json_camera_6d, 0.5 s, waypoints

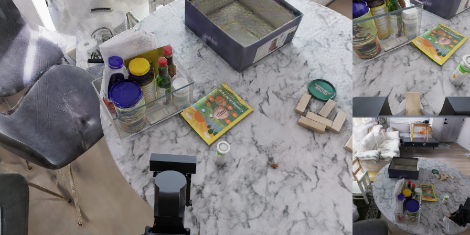R -2 158 735, 7 -44 89, 100 6 -5, 20. Camera 769, 0 -53 -85
{"arm": {"position": [-0.002, 0.158, 0.735], "rotation": [0.030, -0.894, -0.447, 0.997, 0.058, -0.049], "gripper": 0.020}}

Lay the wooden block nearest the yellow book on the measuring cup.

{"arm": {"position": [-0.003, 0.145, 0.730], "rotation": [0.034, -0.878, -0.477, 0.997, 0.062, -0.042], "gripper": 0.009}}
